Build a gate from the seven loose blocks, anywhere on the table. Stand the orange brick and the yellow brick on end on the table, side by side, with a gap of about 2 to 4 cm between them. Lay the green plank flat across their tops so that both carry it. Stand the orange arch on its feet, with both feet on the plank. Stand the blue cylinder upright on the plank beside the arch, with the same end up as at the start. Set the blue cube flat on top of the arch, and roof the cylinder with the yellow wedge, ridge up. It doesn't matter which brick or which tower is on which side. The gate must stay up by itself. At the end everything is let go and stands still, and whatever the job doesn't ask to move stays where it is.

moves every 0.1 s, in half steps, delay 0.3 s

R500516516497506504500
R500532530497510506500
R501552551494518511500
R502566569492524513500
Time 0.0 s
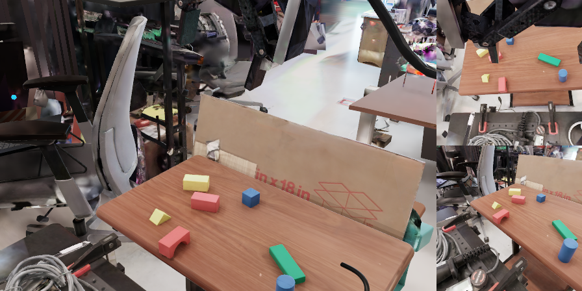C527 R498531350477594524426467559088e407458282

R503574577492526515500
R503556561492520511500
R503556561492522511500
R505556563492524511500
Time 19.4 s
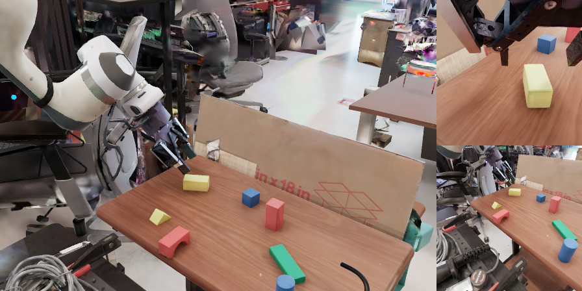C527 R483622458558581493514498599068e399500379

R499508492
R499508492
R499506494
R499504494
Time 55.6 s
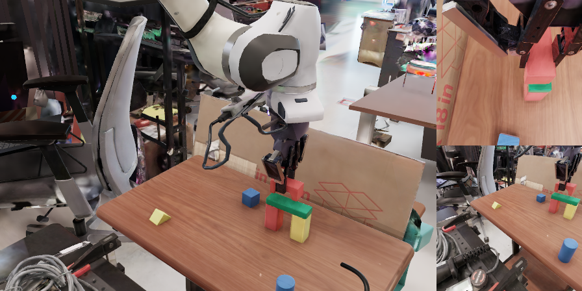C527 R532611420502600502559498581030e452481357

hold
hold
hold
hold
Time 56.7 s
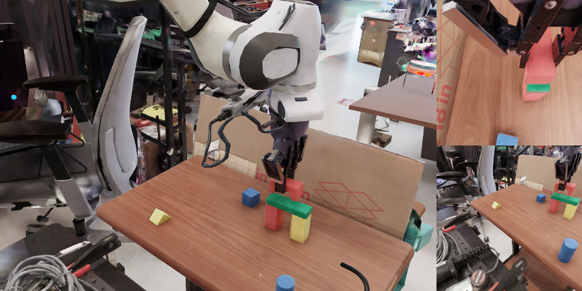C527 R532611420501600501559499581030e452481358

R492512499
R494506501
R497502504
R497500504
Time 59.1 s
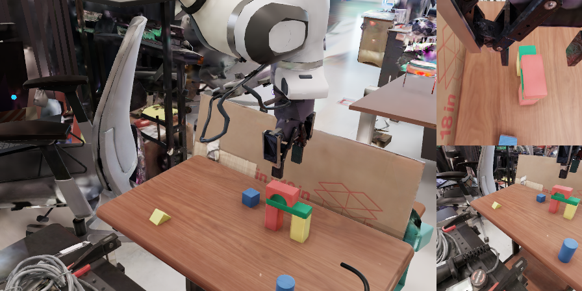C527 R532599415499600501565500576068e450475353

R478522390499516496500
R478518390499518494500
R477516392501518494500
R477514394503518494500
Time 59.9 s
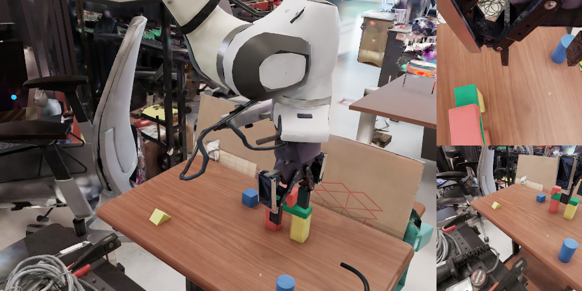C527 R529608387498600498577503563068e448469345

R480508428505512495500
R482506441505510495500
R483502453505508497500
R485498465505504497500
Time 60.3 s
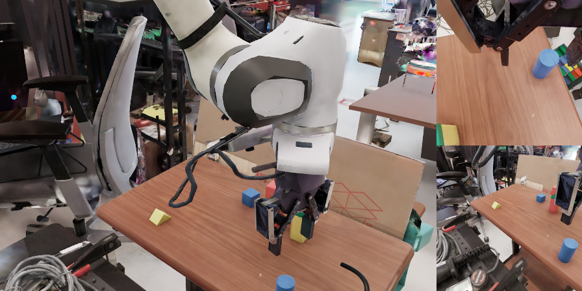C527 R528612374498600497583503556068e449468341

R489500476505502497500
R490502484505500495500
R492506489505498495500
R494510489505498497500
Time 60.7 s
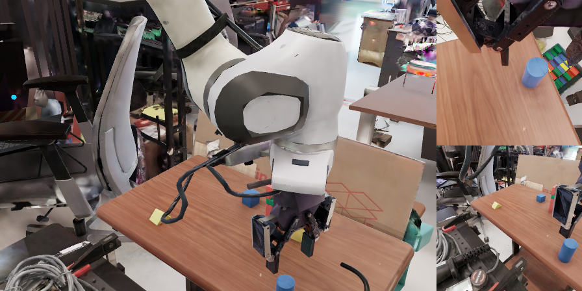C527 R527614369498600497585503553068e449467340

R493514491505496497500
R497516492503496496500
R499514492503496496500
R499510492503496496500
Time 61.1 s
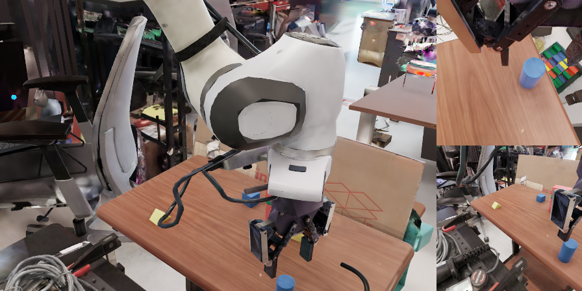C527 R526615368498600499586502552068e449468340

R501506492503496494500
R501502492503496494500
R501502494503494494500
R499502494503494496500
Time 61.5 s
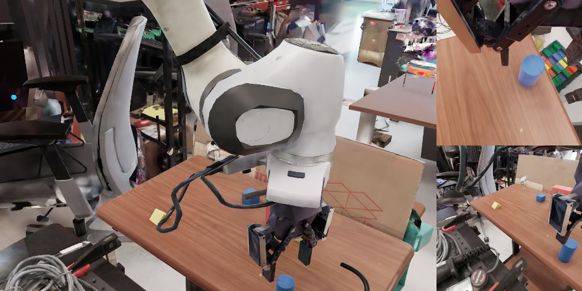C527 R526616368498600499586503551068e450468341

R497502493
R497500495
R498498498
R498496500
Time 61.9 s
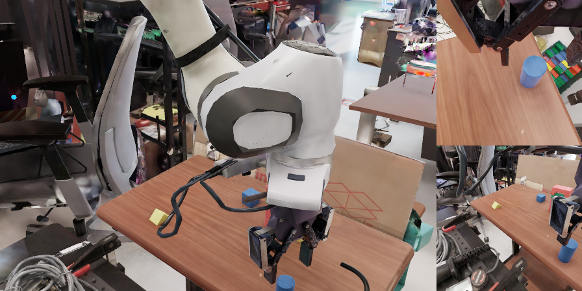C527 R526617367499600499585501553068e450468341

R498494502
R498494502
R498494502
R505518507
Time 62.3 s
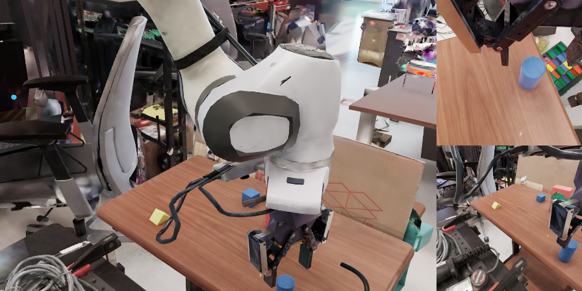C527 R526617367500600500584500554068e450468341

R512540514
R515552510
R518560505
R516554500
R514546500
R510532499
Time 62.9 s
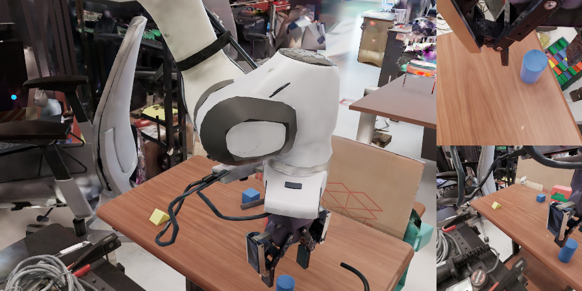C527 R526621368499600502585499553068e452469342

R506522499
R506516499
R505514497
R505514497
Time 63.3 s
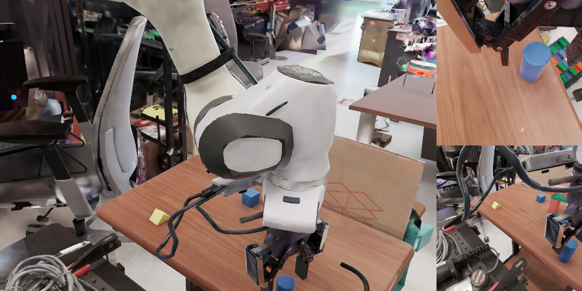C527 R525624368499600501585500553068e454472344

R505514497
R505514497496500497460
R505514497496500497460
R504514499498500500460
R502510500498500500460
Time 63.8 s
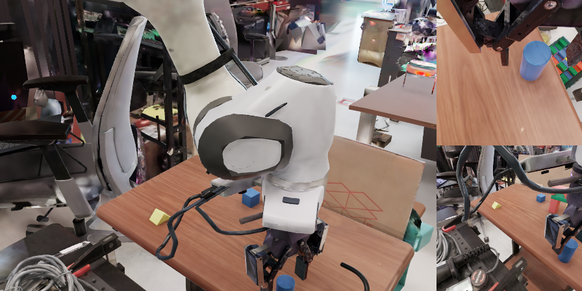C527 R525625368500600501585500553066e454472344

R504506503498500500460
R506502503500500500462
R505480505500500500469
R503460505500500500469
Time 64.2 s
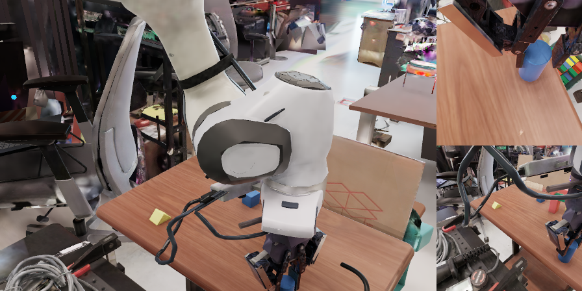C527 R525626367500600500584500554031e454473345

R502418502500498500469
R496378499500494502490
R496364516499488504490
R495364534503484505490
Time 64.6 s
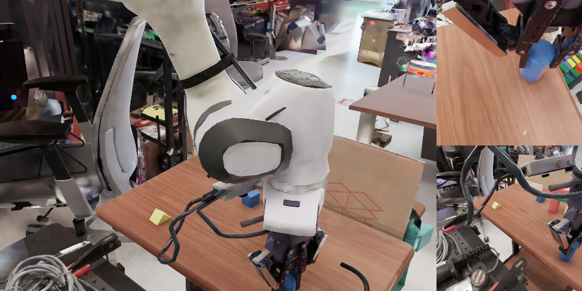C527 R527624368502600500584499554031e453471344

R500396555503482505490
R509430566501484504490
R513458565497484504490
R520476570495484503490
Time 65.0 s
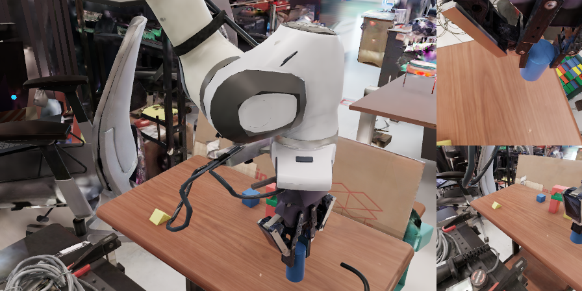C527 R530607373503600502579497561031e447466339

R526484574493482503490
R531490575493480503490
R535492578493480503490
R539492580493480503490
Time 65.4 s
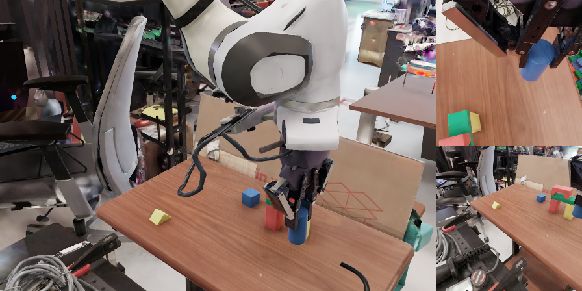C527 R532602385503600504574495567031e446466339

R539492580493482505490
R537494578495482505490
R534496570495484505490
R532498557497488504490
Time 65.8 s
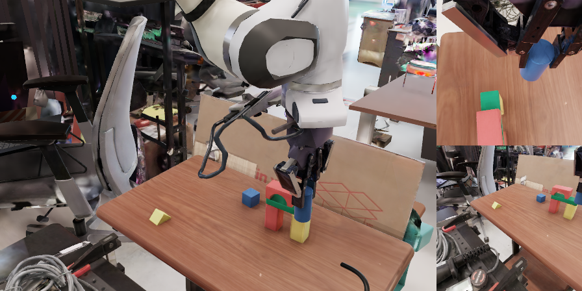C527 R537600397504600503567495574031e448470345

R528500544497490506490
R521498535497492506490
R515498520497494506490
R506504511497496506490
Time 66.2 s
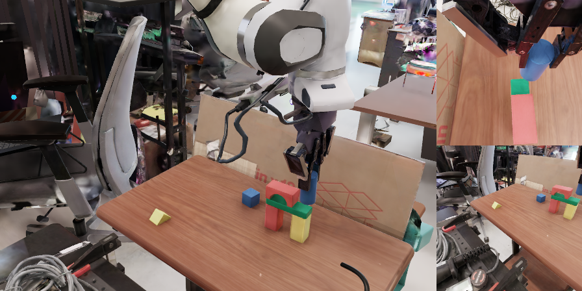C527 R541600408504600503562495579031e451475351

R501510504497498506490
R496514499497500506490
R496514499
R496514501
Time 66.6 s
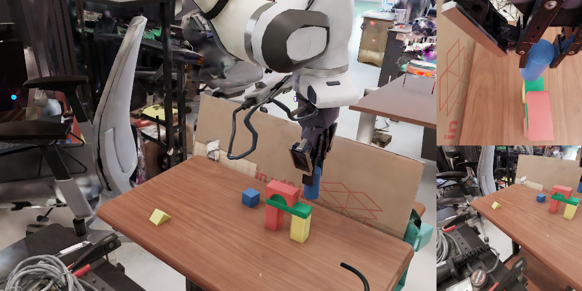C527 R543601411504600503560495580031e452477353

R498514502
R500510502
R502504500
R504500499
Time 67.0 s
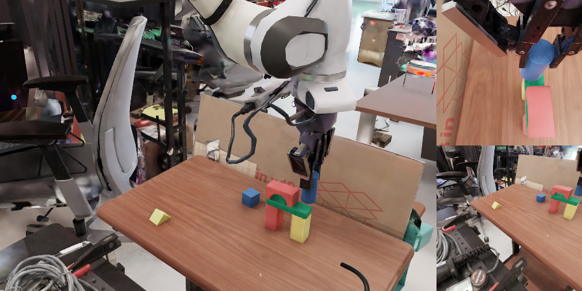C527 R542604412503600502560497580031e453479354

R504496499
R504496499
R502496498
hold
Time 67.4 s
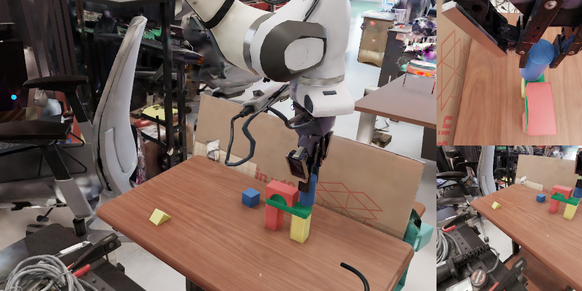C527 R542605412503600502560497580031e453479355

hold
R496500497
hold
hold
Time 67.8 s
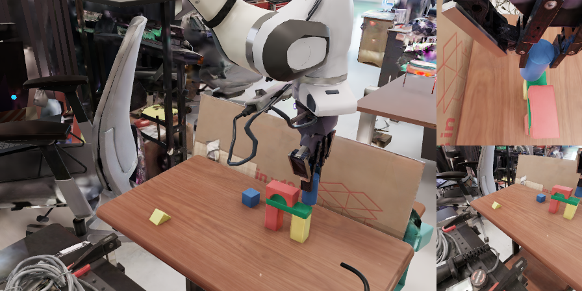C527 R543604412503600502560497580031e454479355

hold
hold
hold
R498504498500498502490
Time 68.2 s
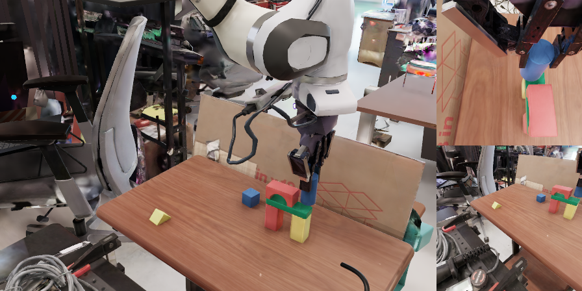C527 R542604412502600502560498580031e454480355

R494510497497498504490
R492514497
R492516497497500506490
R492516497497500506490
R496510499
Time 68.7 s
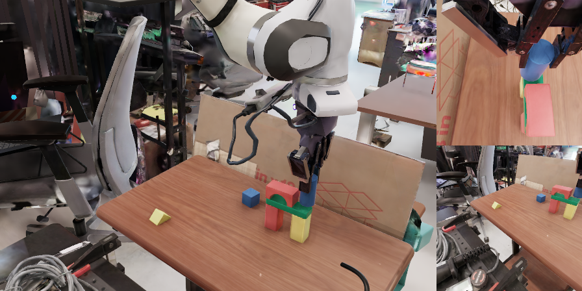C527 R542605411500600501559499580031e454480355

R498506500
R500502502
hold
hold
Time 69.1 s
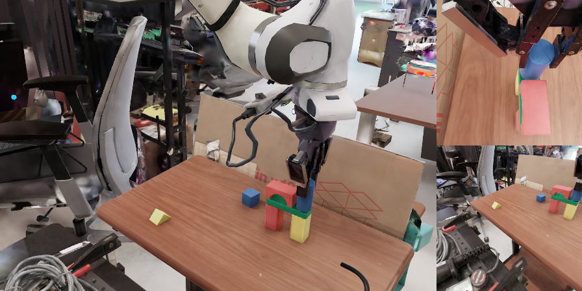C527 R541607411498600499559502581031e455481356

hold
R500500502502500500537
R500500502500500500537
R500500500500500500537
R500500500500500500530
